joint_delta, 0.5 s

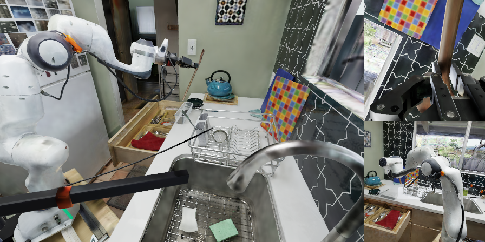R joints 29 12 -30 -95 -80 132 74, 769 -118 599, 61 -75 -24, 64 65 -41, 20. Camera -7 -683 796, 66 57 -49, 65 -76 0

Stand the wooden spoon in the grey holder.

R536425484283142289906480
